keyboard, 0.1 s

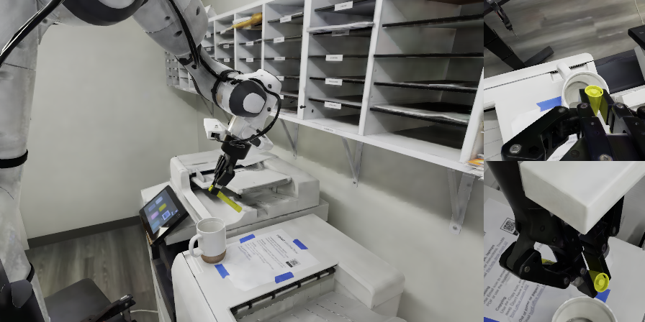R -81 346 762, -46 89 -6, -18 -3 98, 17. Camera 586, 0 33 95, 100 1 0

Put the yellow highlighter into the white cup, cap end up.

> a7 r1 w1 e1 j2 x17
